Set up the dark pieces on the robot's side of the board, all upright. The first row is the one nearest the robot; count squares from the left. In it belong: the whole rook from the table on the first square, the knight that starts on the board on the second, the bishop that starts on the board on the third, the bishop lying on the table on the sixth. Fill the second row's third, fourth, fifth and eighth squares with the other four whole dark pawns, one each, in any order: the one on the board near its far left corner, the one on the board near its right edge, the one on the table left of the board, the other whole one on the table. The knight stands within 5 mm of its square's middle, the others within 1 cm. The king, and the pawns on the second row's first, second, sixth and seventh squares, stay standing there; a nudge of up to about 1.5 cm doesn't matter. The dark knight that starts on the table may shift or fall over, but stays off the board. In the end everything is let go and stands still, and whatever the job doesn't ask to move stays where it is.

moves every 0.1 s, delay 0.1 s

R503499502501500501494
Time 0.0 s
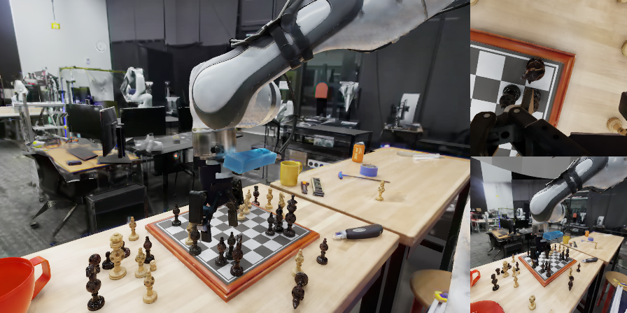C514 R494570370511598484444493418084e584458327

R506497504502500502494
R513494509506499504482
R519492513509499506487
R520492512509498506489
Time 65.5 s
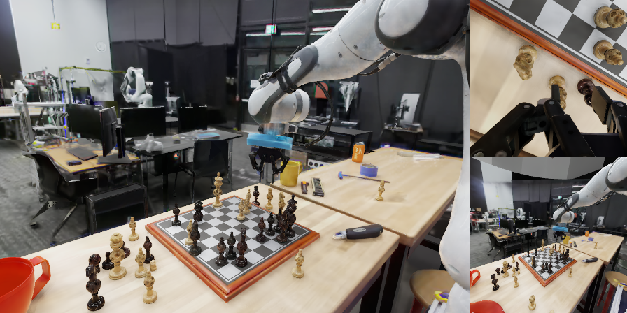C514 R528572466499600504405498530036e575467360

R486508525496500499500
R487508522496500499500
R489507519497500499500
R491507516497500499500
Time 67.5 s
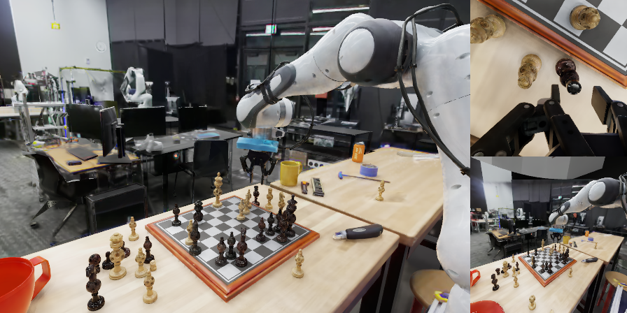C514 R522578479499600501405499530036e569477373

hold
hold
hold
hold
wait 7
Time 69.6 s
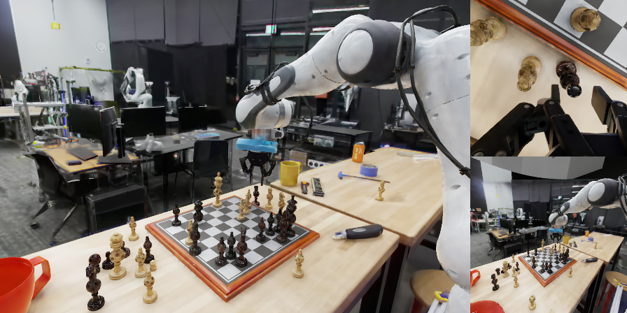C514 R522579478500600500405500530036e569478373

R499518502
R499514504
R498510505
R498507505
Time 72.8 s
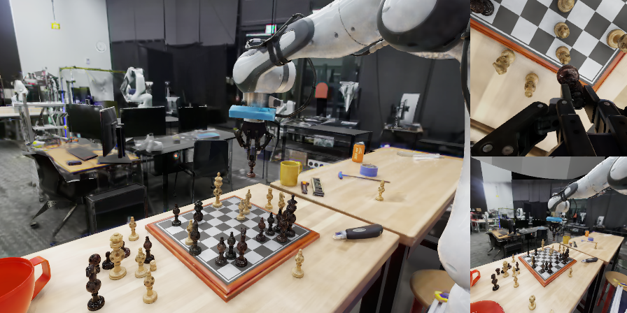C514 R514549458499600503405498530016e576465355

R502487454
R501487452
R498485446
R500487455
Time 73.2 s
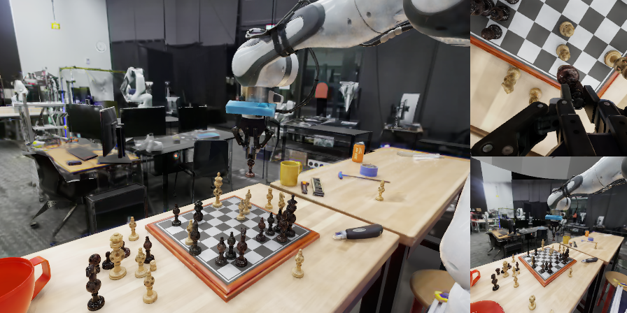C514 R513546449499600503405498530016e578462348

R500486453
R500487451
R498487446
R500489456
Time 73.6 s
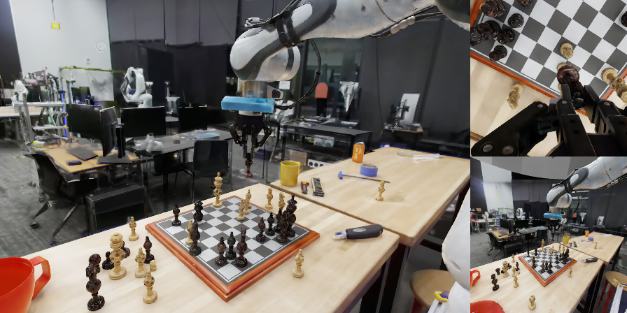C514 R510543437499600503405499530016e581460339

R499489454
R499488452
R497488446
R499490455
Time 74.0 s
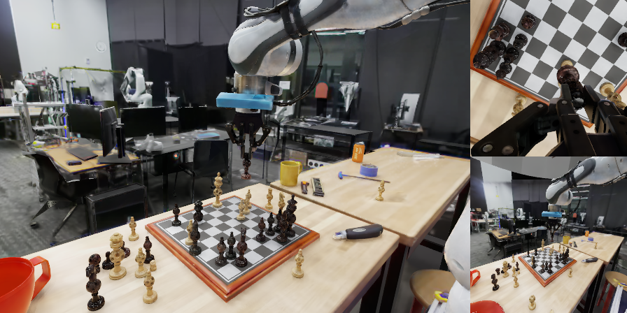C514 R508540426500600503405499530016e584458333

R498490453
R498490450497500501490
R496490445496500501490
R497492454496500501490e519499480
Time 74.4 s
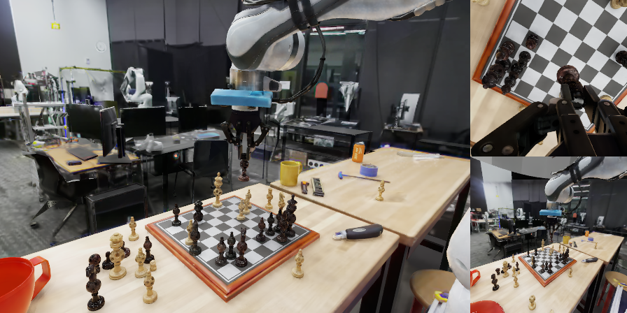C514 R506539417501600504405500530016e587458327

R497492453497500501490e520500480
R497494451496501501490
R497495446496501501490
R499495456496501501490
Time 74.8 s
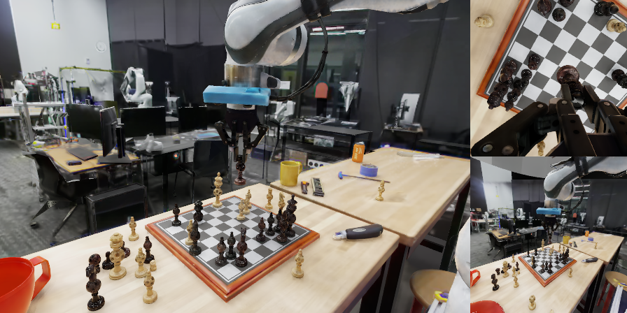C514 R503537404501600504405500530016e591458321

R498497454496500501490
R497500451496500501490
R495503445496500501490
R495511444496500501490
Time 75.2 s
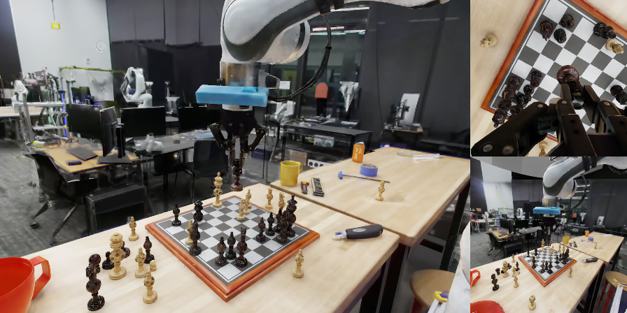C514 R501538395501600504405500530016e594458317

R495518446497500501490
R496523451497501502490
R496532464497501503490
R498539475497501503490
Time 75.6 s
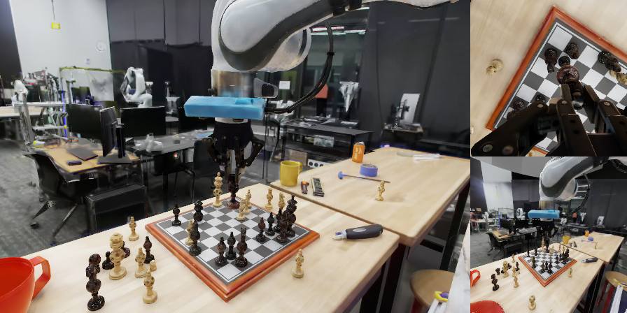C514 R499545380502600503405501530016e596458313

R499541483497500503490
R499544488497500503490
R497545490497500503490
R496536491497501502490
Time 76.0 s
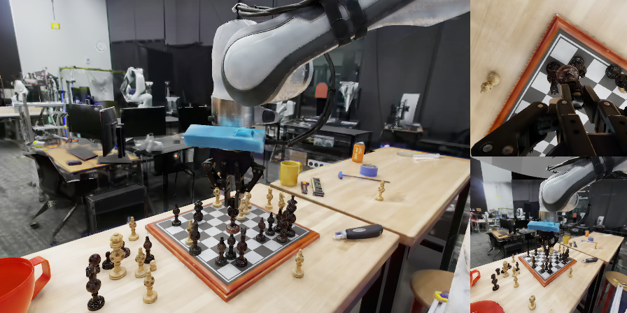C514 R500558378502600504404500529016e595458314

R495535492497501502490
R495531493497501502490
R495526494497500502490
R495524494498500502490
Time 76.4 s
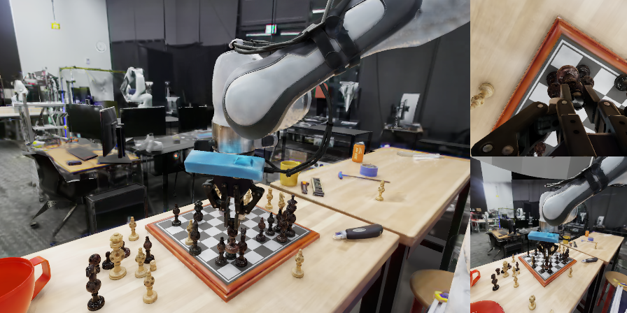C514 R500567377501600503405501530016e593458316

R495520495
R495517495
R496513496
R496511496
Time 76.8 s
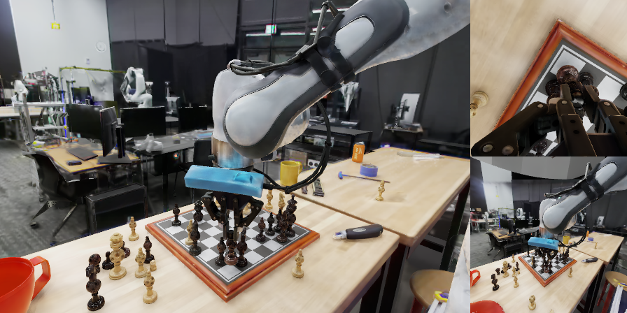C514 R499574377501600503404500529016e590458318

R497509497
R497509497
R497509497
R497508497
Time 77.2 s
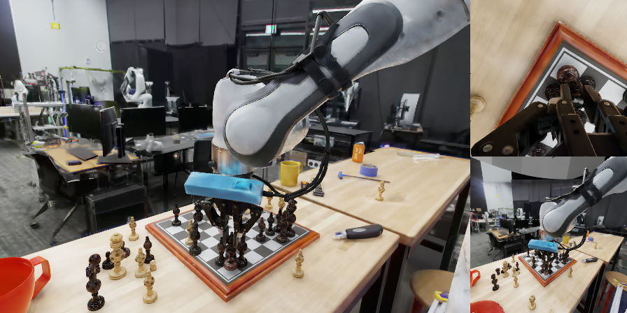C514 R499577377500600502404500529016e589458320

R497507498
R497504498
R497502498
R498501498
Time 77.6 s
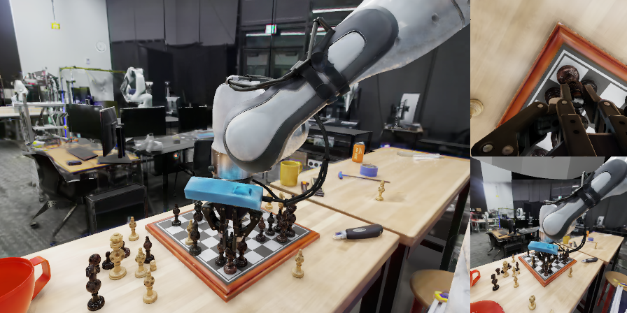C514 R499579377500600502404500530016e588458320

R498500498
R498500498
R498500498
R498500498
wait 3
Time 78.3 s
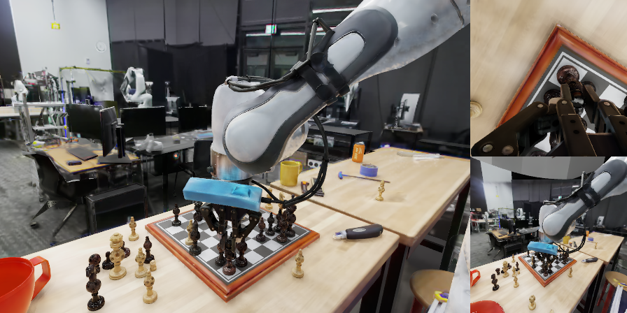C514 R498579376500600502404500530016e588458321

hold
hold
hold
hold
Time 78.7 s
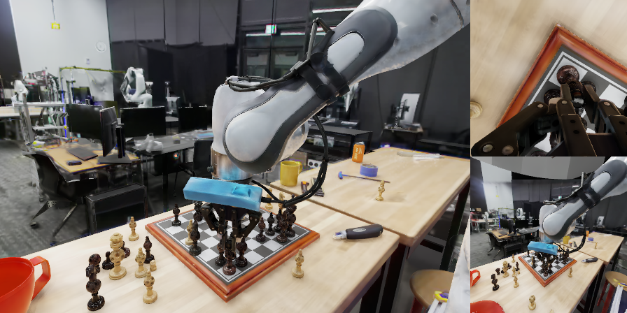C514 R499579376500600502405499530016e588458321

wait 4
R499501501
R499502502
R499502502
R499502502
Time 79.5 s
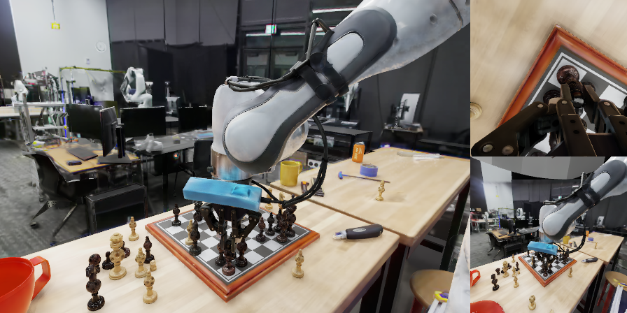C514 R498579376500600501405499530016e588458321

R500502502499500500520
R500502502499500500520
R500502501500500500520
R499501501500499499512
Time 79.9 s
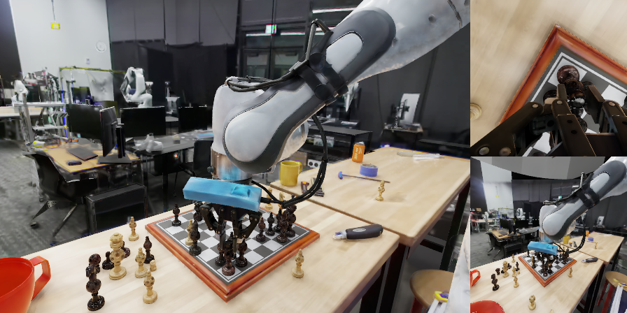C514 R498580376499600501405499531033e588458321

hold
hold
hold
hold
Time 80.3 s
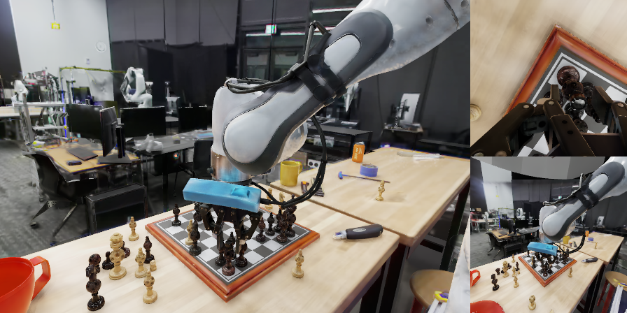C514 R498580376500600501405499531036e588458322

hold
hold
hold
R502500500
R502496501
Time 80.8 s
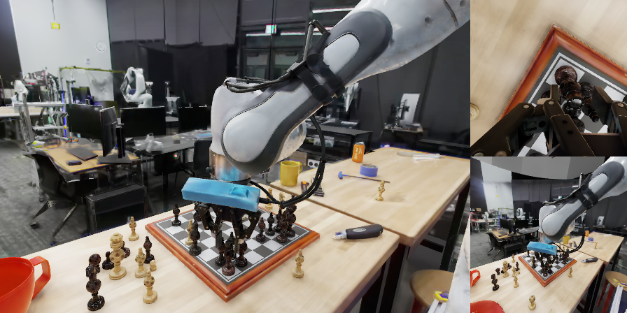C514 R498580376499600501405499530036e587458322

R502492501
R499481501
R496471502
R482464506
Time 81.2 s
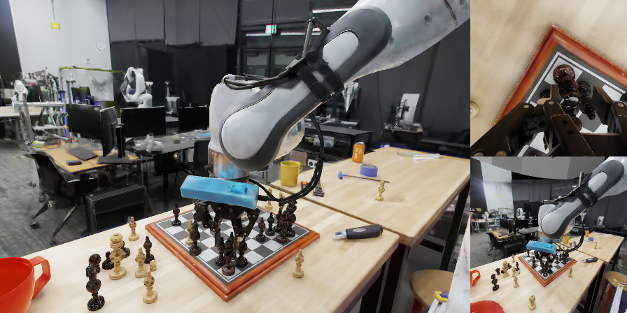C514 R496577377500600501404500530036e587458322

R469462509
R460473512
R455487513
R454500514498503499500
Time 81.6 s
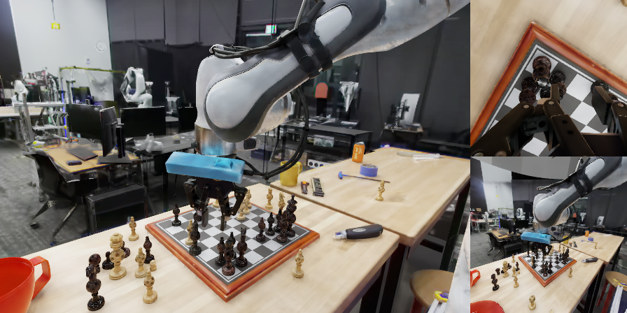C514 R486567380498600503404498527036e584458324

R453510514498503498500
R453514515498504498500
R455514514498504498500
R455514513498504499500
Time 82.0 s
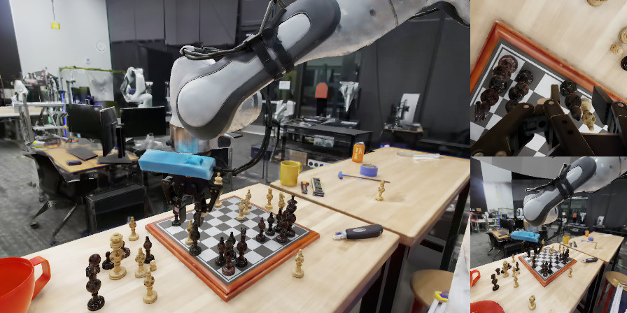C514 R475569383499600502404498527036e576460332

R454514513499503499500
R463511510499503499500
R465511509499503498500
R468510507499503498500
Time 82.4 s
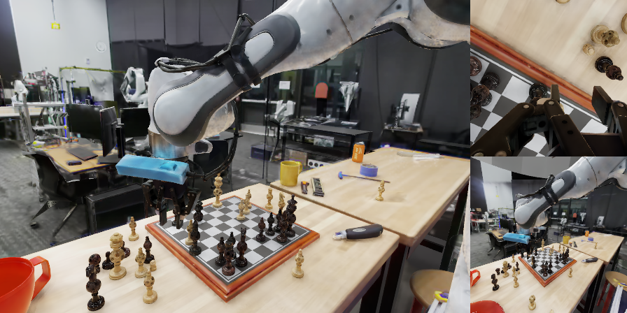C514 R462573387499600501404498527036e566464342

R473508505499503498500
R475508504499503499500
R479507504500503499500
R482506503500503499500
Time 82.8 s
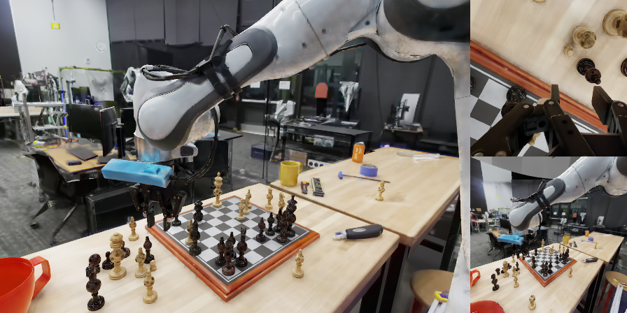C514 R455576389499600501404499527036e560468347

R486505502500503499500
R489504501500503498500
R491504501500503498500
R492505500500503498500
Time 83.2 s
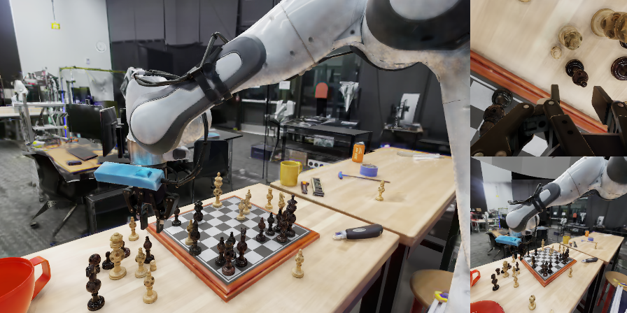C514 R451578390499600501404499527036e557470350

R493505500500503499500
R495505500500503499500
R496504500501503499500
R498502500501503499500
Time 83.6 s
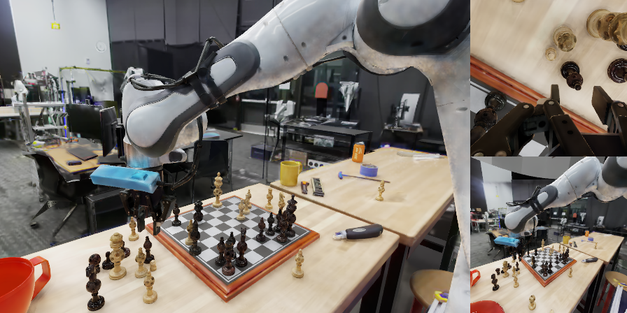C514 R449580391499600500404499527036e555472351

R498501499501503499500
R499499499501503499500
R499499499501503499500
R500499499501504499500
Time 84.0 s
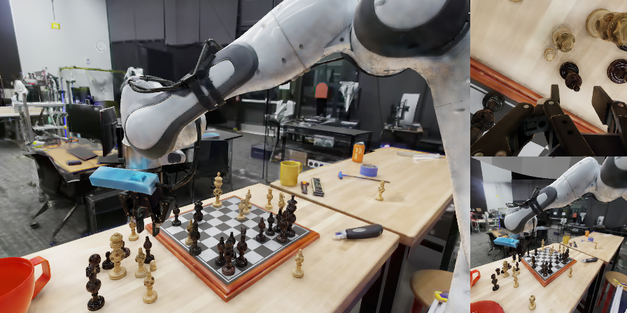C514 R449580391499600500404499527036e554472351

R500499499500504499500
hold
hold
hold
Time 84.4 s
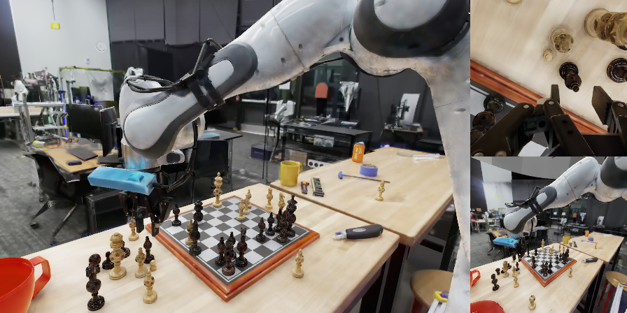C514 R449580390500600501405500530036e554472351

hold
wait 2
R499503501
R498506502
R497512502
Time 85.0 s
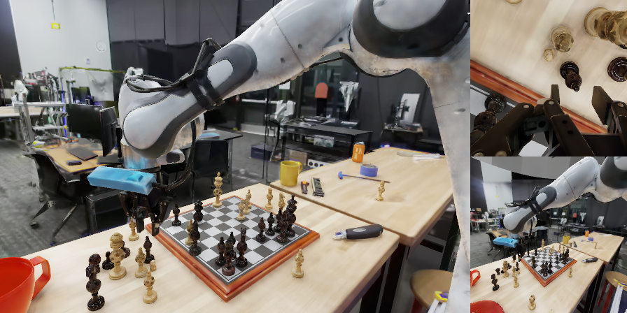C514 R449581391501600501405500531036e553473351

R497516502
R497515502
R496512502
R495507502502499502500
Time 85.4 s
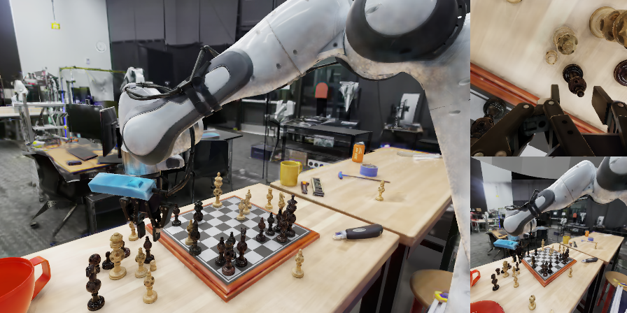C514 R450585391503600499405503531036e552474352

R495503502502499503500
R494501502502499503500
R495500503502500503500
R495500503502500503500
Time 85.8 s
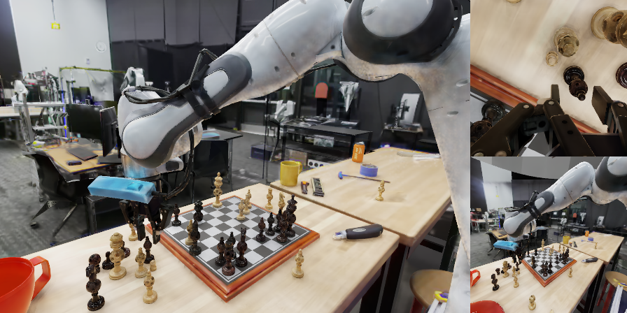C514 R449585390503600500405503530036e552474352

R495501503502500503500
R497501502501499502464
R499502500501499502464
R501502500500500501466
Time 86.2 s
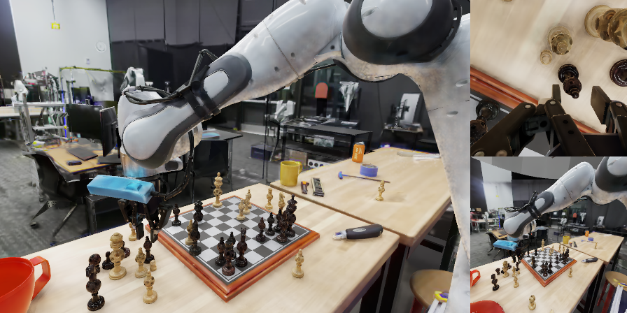C514 R448585391500600501405500530024e552474353

R502502499500500500476
R503501499500500500486
R503501499500500500491
R503501499500500500491
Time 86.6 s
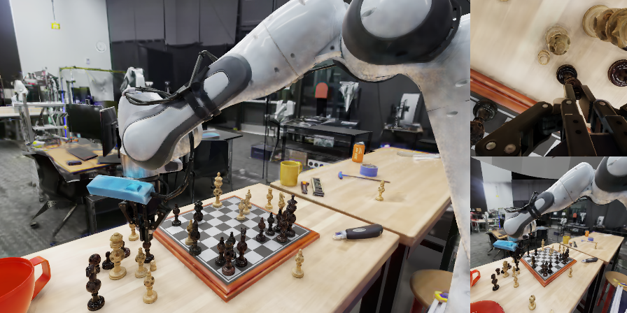C514 R447585391500600501405499530009e552474353

R503501499500500500491
R503501499
R503500499
R503500499
R503500499
R503496499
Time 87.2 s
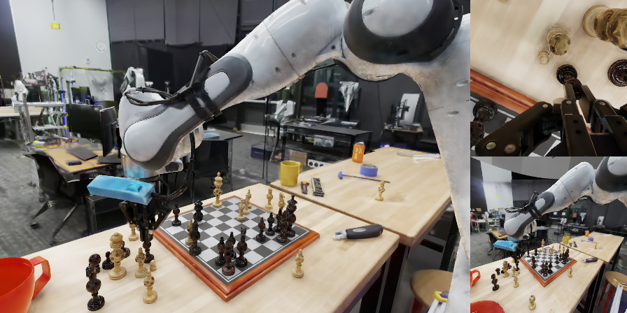C514 R448585391499600501405499530009e552474352

R503492499
R502479499
R501467499
R501447499
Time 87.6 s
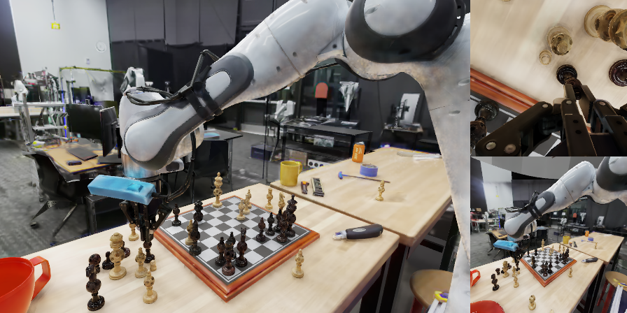C514 R448584391499600502405499530009e553473351

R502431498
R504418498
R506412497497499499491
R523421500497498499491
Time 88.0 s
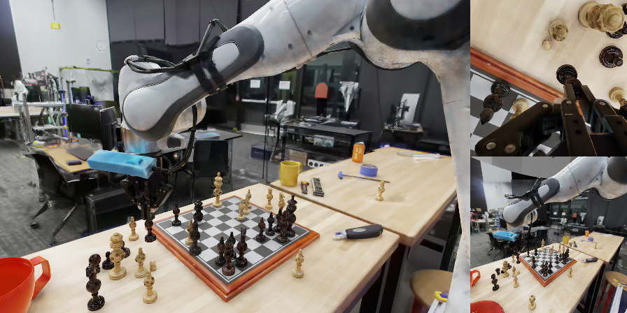C514 R450565392500600504405498532008e559469347

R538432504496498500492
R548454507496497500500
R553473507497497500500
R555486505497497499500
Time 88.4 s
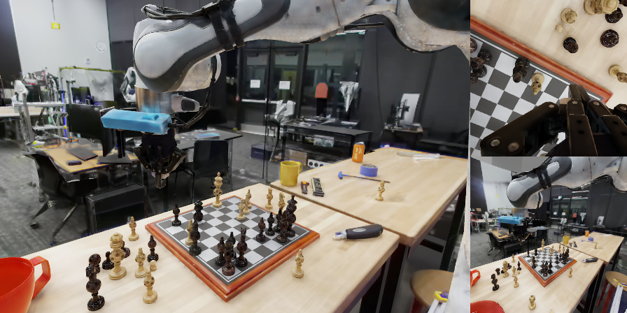C514 R460549396499600503405498532000e566464341

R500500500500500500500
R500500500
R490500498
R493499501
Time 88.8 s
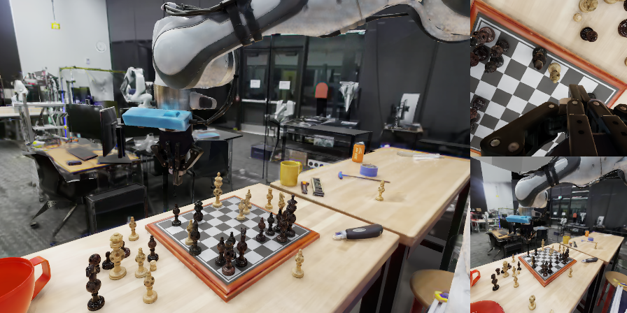C514 R466550396500600503405499532000e571462339

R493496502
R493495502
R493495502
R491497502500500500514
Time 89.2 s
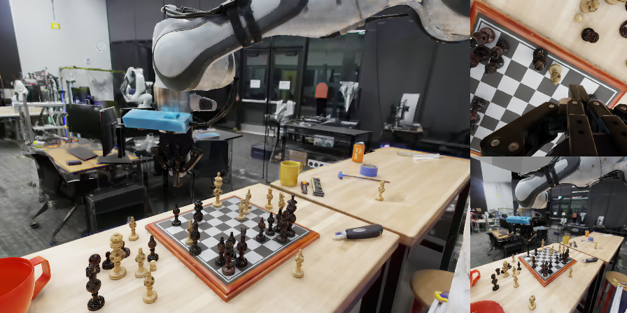C514 R466551396500600503405499532000e571462339

R490501501
R485509500499500500512
R481517499
R474528498499502500512
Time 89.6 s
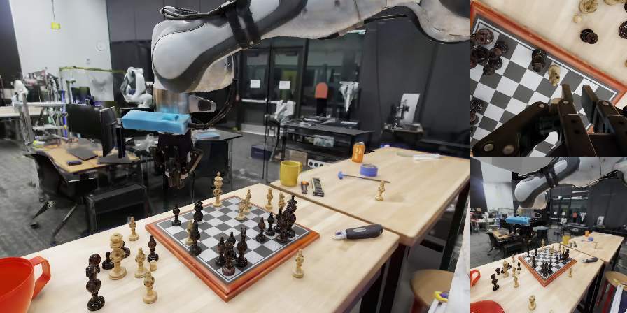C514 R465553396500600503405499532014e569462340

R470535497498503500512
R473529497498502500511
R472530497498502500513
R471529498499502500512
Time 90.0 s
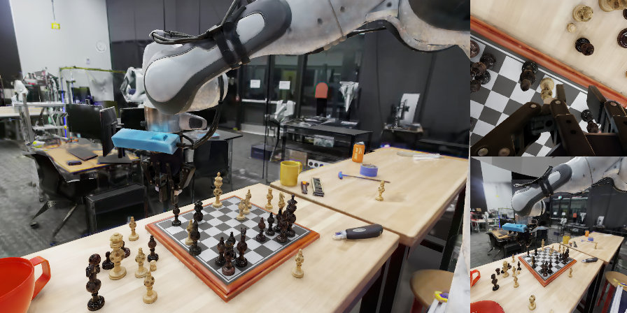C514 R461562394500600502406500534026e565465343

R475520499499502500512
R476520499499502500514
R477518500499502500508
R479516500499502501507
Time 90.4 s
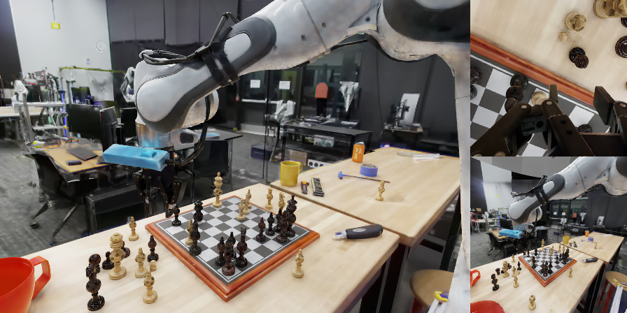C514 R456571393500600501407500537046e560468347

R480515500
R482513500
R484511501
R486508501
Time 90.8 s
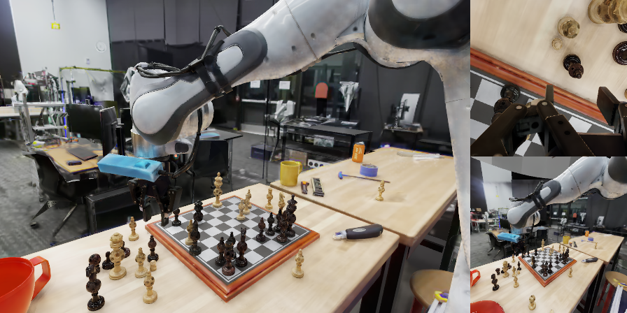C514 R453576393500600500407500538046e558470349

R487507501
R487507501
R488507501
R488505502
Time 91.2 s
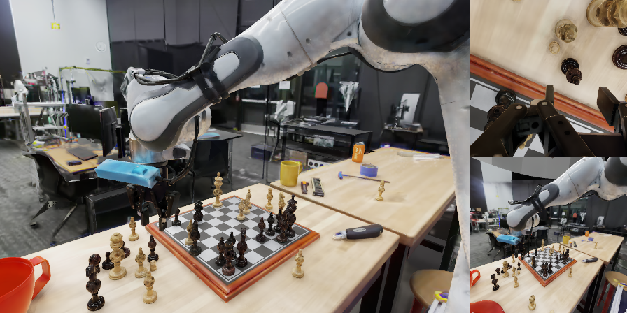C514 R452578392500600500407500538046e556471350

R489504502
R490503502
R490502502
R491500502
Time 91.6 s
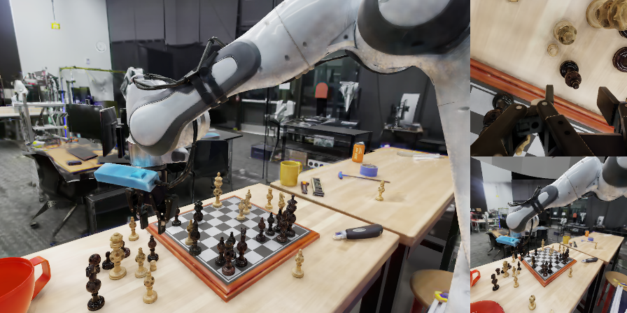C514 R451580392500600500407500538046e555471351

R491499502
R491499502
R491499502
R493499502
